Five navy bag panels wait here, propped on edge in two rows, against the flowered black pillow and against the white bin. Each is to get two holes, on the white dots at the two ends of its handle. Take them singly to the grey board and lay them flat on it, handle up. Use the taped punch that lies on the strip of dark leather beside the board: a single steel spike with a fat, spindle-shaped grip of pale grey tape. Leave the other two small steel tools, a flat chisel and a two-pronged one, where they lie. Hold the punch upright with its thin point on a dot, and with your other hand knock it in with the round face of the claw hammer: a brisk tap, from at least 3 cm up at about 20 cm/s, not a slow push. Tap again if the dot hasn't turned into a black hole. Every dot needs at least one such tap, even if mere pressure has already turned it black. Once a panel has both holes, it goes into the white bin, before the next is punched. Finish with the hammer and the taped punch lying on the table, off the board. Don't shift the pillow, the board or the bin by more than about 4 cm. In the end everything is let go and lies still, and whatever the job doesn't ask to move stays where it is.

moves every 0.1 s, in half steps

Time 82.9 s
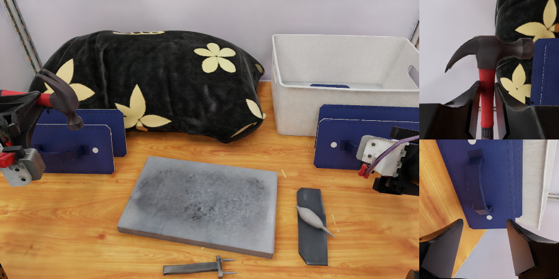C541 R590613366480544587519414548065 L426579368569501572501600498022

R491506508521478482500
R491508504518482487500
R491504504518484488500
R493496503517486491500
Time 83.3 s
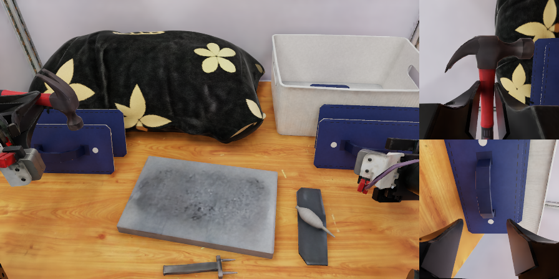C541 R590616366477542588511412545065 L426579368569501572501600498022

R493498503515488491500
R492498501513488492500
R492506499513488492500
R491504498511490494500
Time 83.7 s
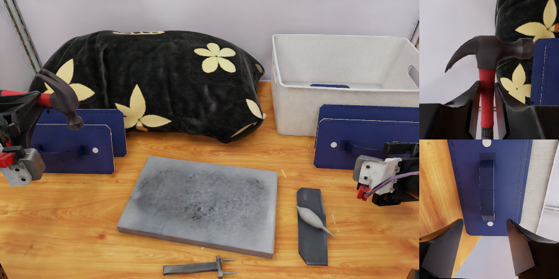C541 R590618366476541588507410544065 L426579368569501572501600498022

R493498497509490496500
R494488499510492498500
R494486499510494498500
R492488499508494501500
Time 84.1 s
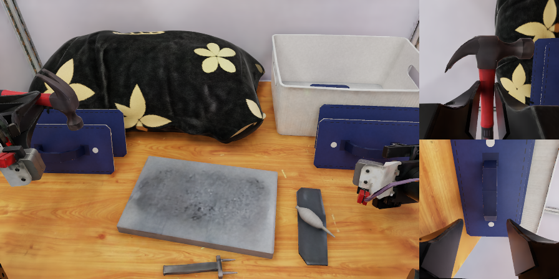C541 R590618366475540588505410542065 L426579368569501572501600498022

R492490499508494501500
R493494497504496501500
R495496497
R497498496
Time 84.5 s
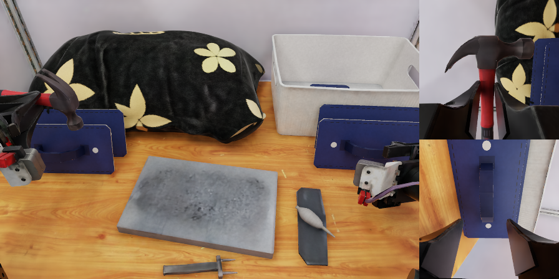C541 R589617367473538589504409540065 L426579368569501572501600498022

hold
hold
hold
hold
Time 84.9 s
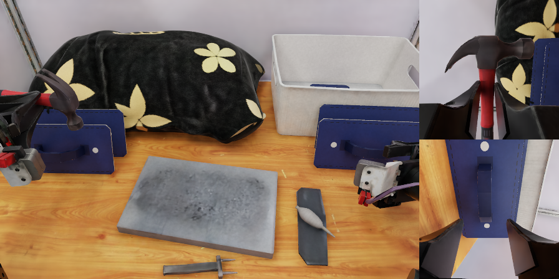C541 R589617366473537589504408539065 L426579368569501572501600498022

R500504498
R500506498
R499504504
R498502509500500498500
R494504523
R494504536
R497502537501500496500
